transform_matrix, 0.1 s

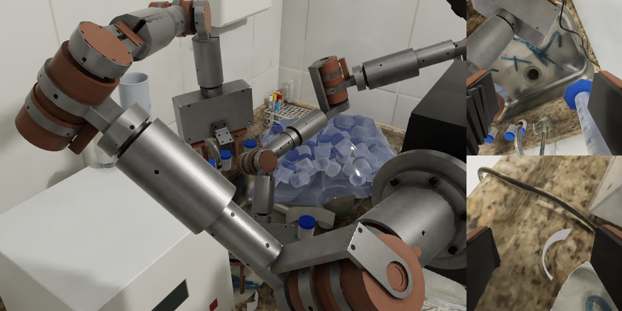R 255 205 54, -31 56 -77, 87 49 0, 59. L 380 173 339, -4 -8 -100, 51 86 -9, 57. Camera -84 767 815, 50 -69 -53, -81 -59 0
right matrix: -0.372 0.873 -0.314 0.255 0.671 0.487 0.559 0.205 0.642 -0.003 -0.767 0.054; gripper: 0.059
left matrix: -0.860 0.508 -0.038 0.380 0.510 0.856 -0.083 0.173 -0.010 -0.091 -0.996 0.339; gripper: 0.057

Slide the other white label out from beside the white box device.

right matrix: -0.373 0.873 -0.316 0.255 0.669 0.489 0.561 0.205 0.643 -0.002 -0.766 0.048; gripper: 0.060
left matrix: -0.860 0.509 -0.038 0.380 0.510 0.856 -0.084 0.173 -0.010 -0.091 -0.996 0.339
